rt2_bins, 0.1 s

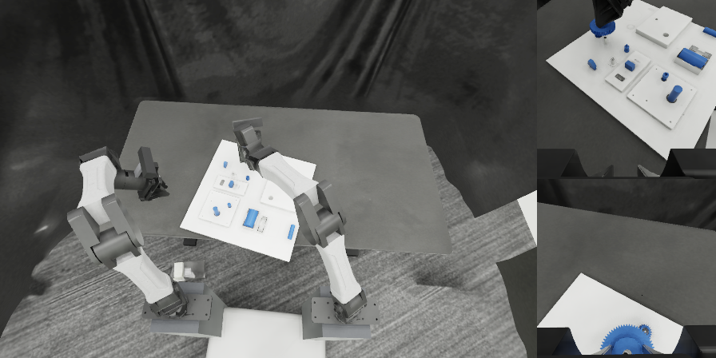R 503 59 76, 75 19 -64, 23 -97 -1, 30. L 332 322 106, 29 -70 -65, -92 -39 1, 26. Camera -92 -14 961, 49 0 -87, 2 -100 1

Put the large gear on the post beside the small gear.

0 128 129 126 128 128 128 255 128 128 128 128 128 128 168
